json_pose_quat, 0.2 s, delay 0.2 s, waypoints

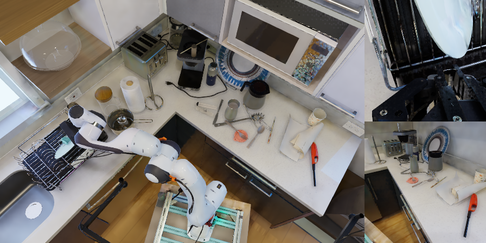R 785 -238 193, 26 -15 -95, 78 -55 30, 18. Camera 56 276 1502, 13 -48 -87, -97 -25 0
{"arm": {"position": [0.785, -0.238, 0.193], "rotation": [0.131, 0.876, 0.456, 0.083], "gripper": 0.018}}

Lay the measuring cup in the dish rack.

{"arm": {"position": [0.785, -0.237, 0.191], "rotation": [0.131, 0.876, 0.456, 0.085], "gripper": 0.000}}
